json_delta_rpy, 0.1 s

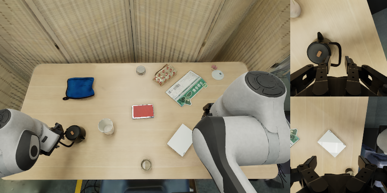R 319 -251 301, -4 0 -100, -100 -2 4, 85. L 337 364 147, 0 -1 -100, -88 47 -1, 31. Camera 189 -24 895, 43 -1 -90, -5 -100 -1

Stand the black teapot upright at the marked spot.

{"left": {"position": {"x": 0.2, "y": 0.9, "z": -0.9}}}
